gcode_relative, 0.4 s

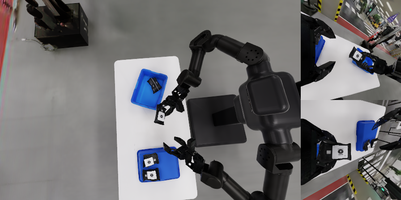R 472 -44 197, 57 47 -68, 82 -30 49, 64. L 447 143 244, 55 -55 -62, -83 -29 -48, 93. Camera 559 103 1282, -2 -23 -97, -100 8 0

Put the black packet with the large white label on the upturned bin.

T1 G91 G1 X-6.6 Y19.8 Z6.6 A-3.1 B-1.7 C8.5 S43.8
T2 G91 G1 X-9.5 Y-25.6 Z5.3 A2.6 B-2.4 C-7.5 S97.8
